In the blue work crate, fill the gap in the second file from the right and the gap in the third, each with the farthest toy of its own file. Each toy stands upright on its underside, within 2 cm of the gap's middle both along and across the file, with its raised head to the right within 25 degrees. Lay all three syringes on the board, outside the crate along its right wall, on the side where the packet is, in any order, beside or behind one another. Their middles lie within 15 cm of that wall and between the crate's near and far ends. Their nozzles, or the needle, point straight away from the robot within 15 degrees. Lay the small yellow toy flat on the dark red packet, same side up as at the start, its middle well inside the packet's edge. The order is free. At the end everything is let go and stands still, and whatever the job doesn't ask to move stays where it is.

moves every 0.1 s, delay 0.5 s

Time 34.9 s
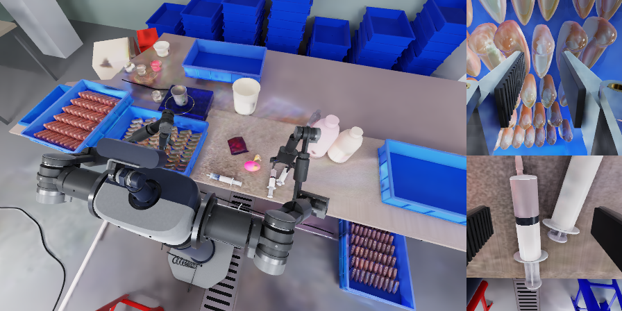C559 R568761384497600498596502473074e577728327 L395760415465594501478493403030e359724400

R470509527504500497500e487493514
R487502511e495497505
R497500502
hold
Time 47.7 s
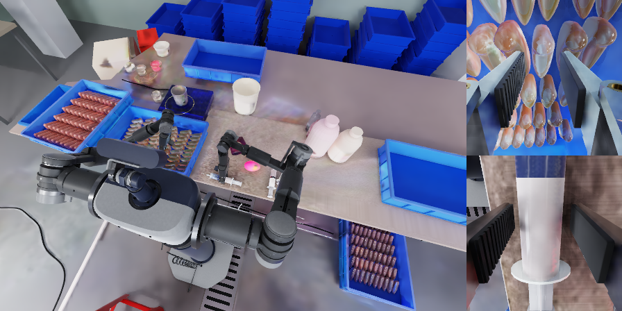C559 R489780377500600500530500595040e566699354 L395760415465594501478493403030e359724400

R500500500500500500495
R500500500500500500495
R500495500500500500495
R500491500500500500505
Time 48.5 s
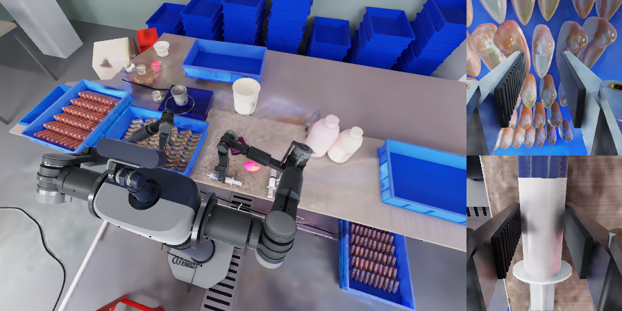C559 R489780377500600500530500595032e566698354 L395760415465594501478493403030e359724400

R500489501
R499489501
R500494501500519500500e500495502
R500498501500538500500e499502500
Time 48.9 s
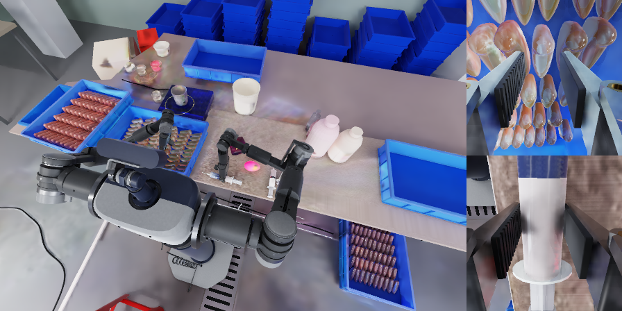C559 R489775377500600500530500595032e567697355 L395760415465594501478493403030e359724400

R500500501500541500500
R499500500500541500500
R499500499500521500500
R498500499
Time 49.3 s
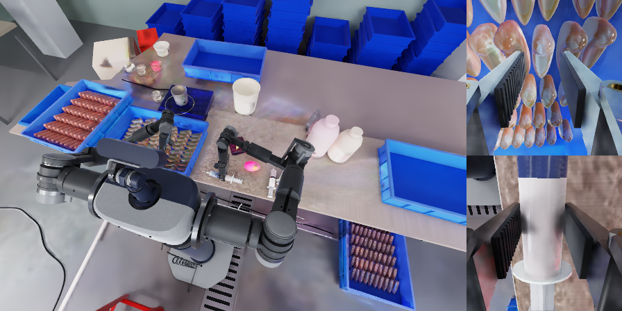C559 R489771377500600500543501590032e566695355 L395760415465594501478493403030e359724400

hold
hold
R495500510501506501500e496502501
R485499533502521503500e485505504
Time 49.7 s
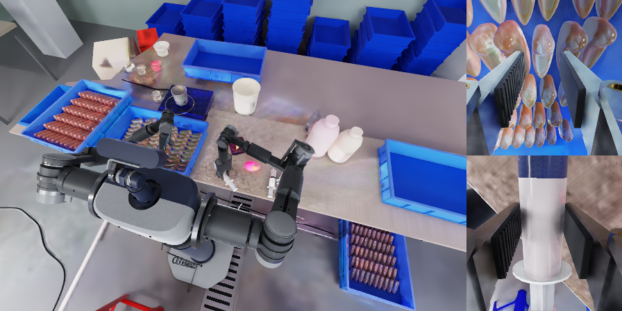C559 R489771377500600500582500557032e566697355 L395760415465594501478493403030e359724400

R476498555502536505500e472507507
R472499564500544506500e463509508
R474502559498545506500e460508507
R480506543496538505500e465507505
R488506523496523503500e478504502
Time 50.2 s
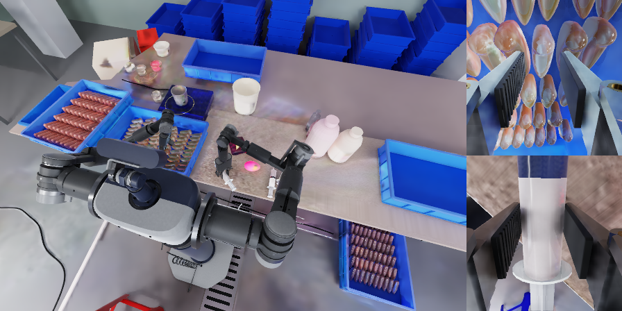C559 R488771384499600501590500544032e562698355 L395760415465594501478493403030e359724400

R494502507498508502500e491502501
R497500500
hold
hold
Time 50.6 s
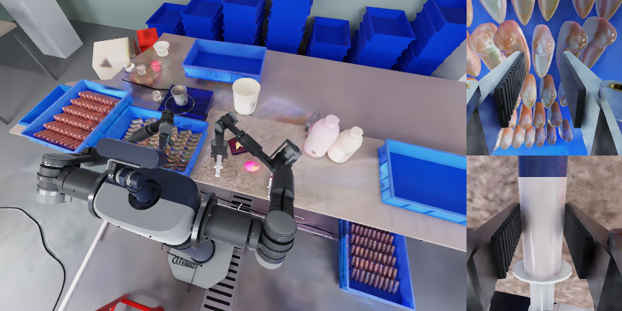C559 R479772409493600503598507480032e550701358 L395760415465594501478493403030e359724400

hold
R500505500
R500510500
R501512499
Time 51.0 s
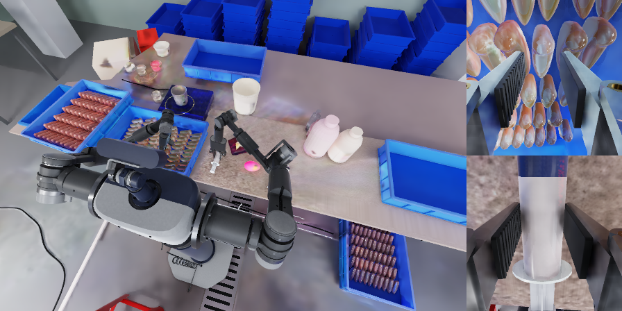C559 R478773410492600502596508473032e546702358 L395760415465594501478493403030e359724400

R500511499
R500511500
R500511500
R500506499500500500521
R500502499500500500521
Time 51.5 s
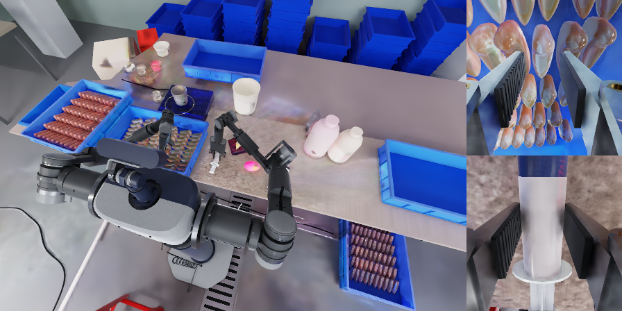C559 R477775410491600502596509473032e546703358 L395760415465594501478493403030e359724400

R500501500500500500516
hold
hold
hold
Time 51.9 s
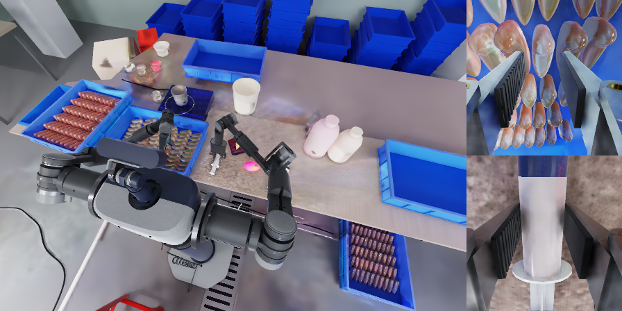C559 R477779411491600502596509473036e546705357 L395760415465594501478493403030e359724400

hold
R500495500
R500491500
R500489501
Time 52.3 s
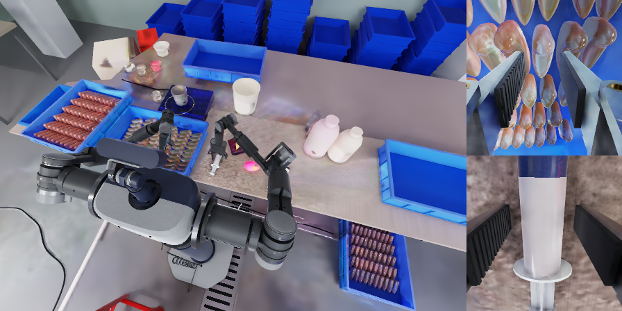C559 R477779410491600502596509473051e546705357 L395760415465594501478493403030e359724400

R500489501
R500489501
R500489501
R500489501
R500488501
R500489501
R500489501
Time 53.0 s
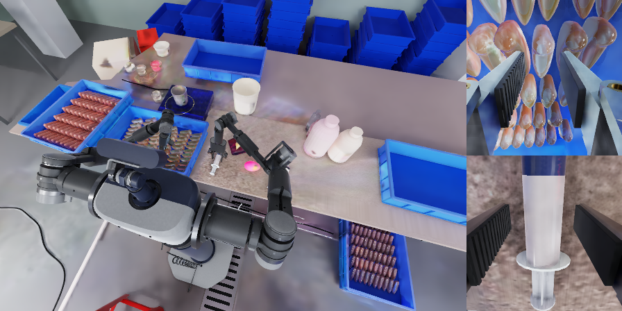C559 R477775410492600502596509473051e546703358 L395760415465594501478493403030e359724400

R500489501
R500488501
R500488501
R500489501
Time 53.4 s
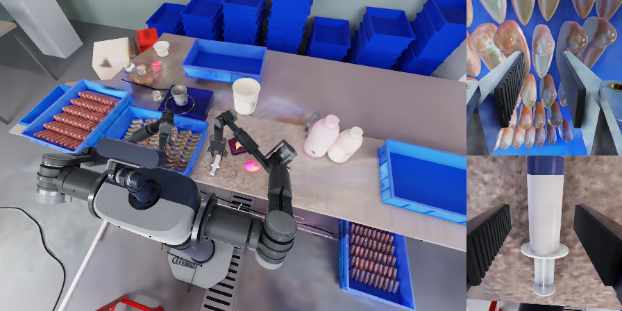C559 R477771410491600502596509473051e546701359 L395760415465594501478493403030e359724400

R499489501
R499489501
R500493501
R500498500
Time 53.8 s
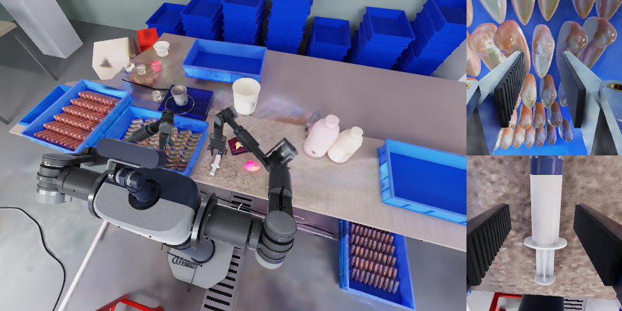C559 R477766410491600502596509473051e546699360 L395760415465594501478493403030e359724400

hold
hold
hold
R506500502e504499500
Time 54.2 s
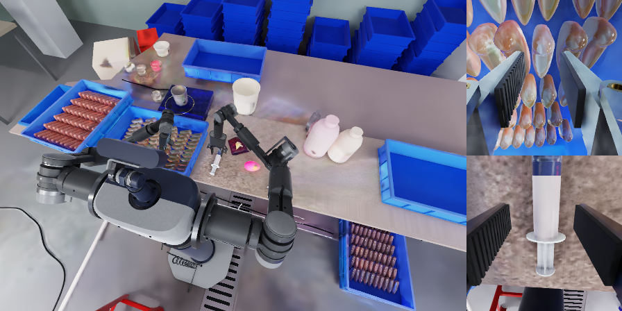C559 R477762411492600502596509473051e546698360 L395760415465594501478493403030e359724400

R523502505501501498500e517496498
R547505508502502497500e535492495
R569506508502503496500e552489490
R588506505501505495500e564484484
R599504499501506495500e572479476
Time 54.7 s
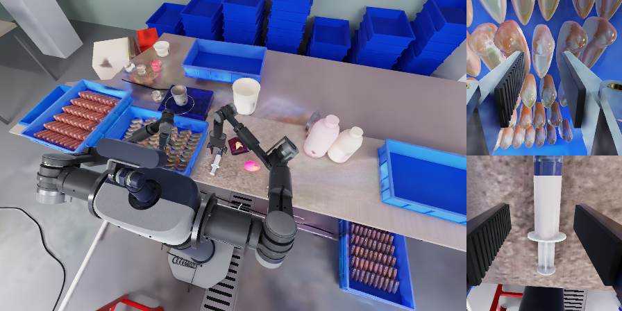C559 R477762410491600502596509473051e549697360 L395760415465594501478493403030e359724400

R607501490500506495500e576475467
R610499480499507496500e575472457
R606497471499509497500e571470449
R598495462499509497500e563470444
